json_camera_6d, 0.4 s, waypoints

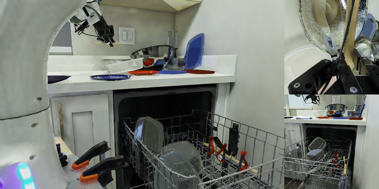R -182 -310 1084, 42 64 65, 49 -76 43, 20. Camera 93, 0 -98 -20
{"arm": {"position": [-0.182, -0.310, 1.084], "rotation": [-0.764, -0.143, 0.629, 0.493, -0.759, 0.426], "gripper": 0.020}}

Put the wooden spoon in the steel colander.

{"arm": {"position": [-0.173, -0.281, 1.119], "rotation": [-0.766, -0.144, 0.626, 0.485, -0.769, 0.417], "gripper": 0.000}}
